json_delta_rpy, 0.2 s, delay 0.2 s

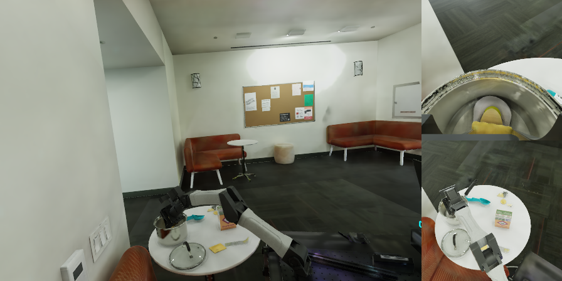R 611 -263 54, 71 -29 -65, -39 -92 -1, 50. Camera 138 696 646, 21 -97 -14, -98 -20 -9

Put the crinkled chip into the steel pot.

{"arm": {"position": {"x": 2.5, "y": -1.1, "z": -5.1}, "rotation": {"roll": 0.0, "pitch": 0.3, "yaw": 0.3}, "grip": 0.53}}
